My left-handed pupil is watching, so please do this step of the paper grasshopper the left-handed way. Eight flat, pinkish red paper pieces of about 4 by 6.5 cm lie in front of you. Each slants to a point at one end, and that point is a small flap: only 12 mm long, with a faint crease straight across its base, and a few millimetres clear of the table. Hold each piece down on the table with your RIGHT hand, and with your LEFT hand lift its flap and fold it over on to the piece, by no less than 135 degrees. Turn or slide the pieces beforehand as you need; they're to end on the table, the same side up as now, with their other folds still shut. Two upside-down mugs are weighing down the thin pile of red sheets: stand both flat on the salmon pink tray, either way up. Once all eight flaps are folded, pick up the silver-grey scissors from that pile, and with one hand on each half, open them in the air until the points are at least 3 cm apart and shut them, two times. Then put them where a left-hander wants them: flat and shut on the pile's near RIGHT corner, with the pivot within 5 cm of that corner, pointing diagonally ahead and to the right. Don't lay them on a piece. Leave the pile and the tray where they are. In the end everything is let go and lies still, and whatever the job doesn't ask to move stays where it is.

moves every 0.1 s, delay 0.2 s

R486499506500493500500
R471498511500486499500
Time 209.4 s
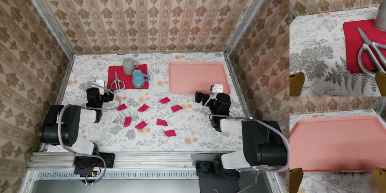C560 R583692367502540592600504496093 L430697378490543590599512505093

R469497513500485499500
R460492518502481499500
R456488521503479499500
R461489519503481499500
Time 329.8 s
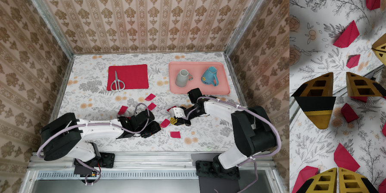C560 R528702325425565486480498598000 L512705315561577519573437526014

R495511507498501498500 L510500514504492495500
R496513503498501498500 L512502513504494496500
R497514502497501498500 L511506512503495497500
R497513501497501498500 L508508510502495499500
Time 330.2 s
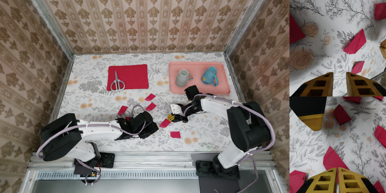C560 R526703329425564486481498598000 L510706316559577523571436531014

R498514500497501498500 L509507511502495498500
R498515499497501498500 L510507511502495498500
R498517498496501497500 L510508512502495499500
R499516496496501497500 L509506512502495499500
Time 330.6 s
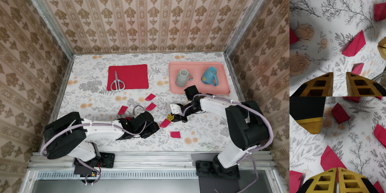C560 R526704330424564487481497598000 L511708317560577524570436531014

R499515495495501497500 L508502511502495498500
R499513495496500497500 L509499511503495497500
R499513495496500497500 L508498511503495497500
R499513495496500497500 L507499511502495498500
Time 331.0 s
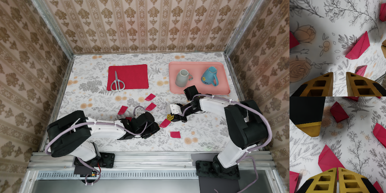C560 R525705330424564488481496598000 L512710317559577523571436531014

R499512495496500497500 L506500510502495499500
R499510496496501498500 L506500509502496499500
R500506497497501499500 L506497508502497498500
R500503498 L506495506502498498500
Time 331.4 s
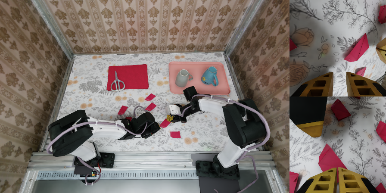C560 R525707330425565486481499598000 L512711318559577525570436532014

L505494504
L503497502
hold
L499502499
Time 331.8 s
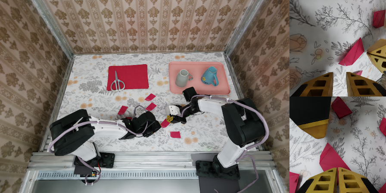C560 R525708329426566486482501598000 L514709320560575528568434532014

L499502498
L499502498
L499501499
L499501499
L499501499
L499501499
L499501499
L499501499
R497504501 L500505501
R495508501 L500509503
R496509501 L501510504
R498508502 L503506504
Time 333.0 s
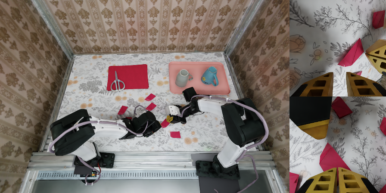C560 R525709329426566485481501598000 L514710320559576528568435532014

R499504503 L505500502501501497500
R499503503 L503500501
R499502503
R500501502
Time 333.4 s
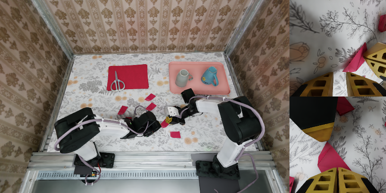C560 R524711329426566485481501598000 L514712321558576528568435533014

L503500501
L505501503
L506501504
R500502501 L507501505
